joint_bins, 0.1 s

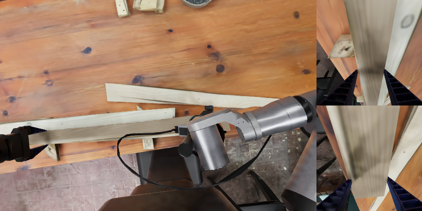R joints -67 -57 84 -141 -62 97 -74, 178 -215 83, -2 -22 -98, 100 -5 0, 73. L joints 18 80 7 -94 99 73 12, 214 454 82, -1 -25 -97, 100 -6 0, 57. Camera 292 -43 791, -2 3 -100, -15 -99 -3

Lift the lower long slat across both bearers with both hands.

126 140 131 129 128 132 137 79 136 126 134 133 130 128 137 40
